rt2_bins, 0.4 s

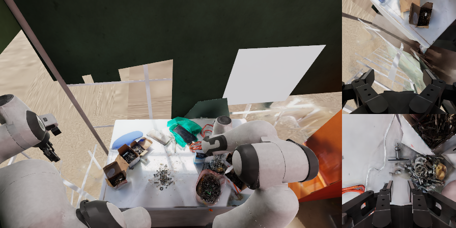R 449 -260 81, 0 -8 -100, -100 -4 1, 26. L 300 549 388, 0 0 -100, -77 -64 0, 85. Camera -90 60 1120, 63 -3 -77, -3 -100 2

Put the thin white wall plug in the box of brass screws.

0 127 127 120 128 128 128 178 128 128 128 128 128 128 0
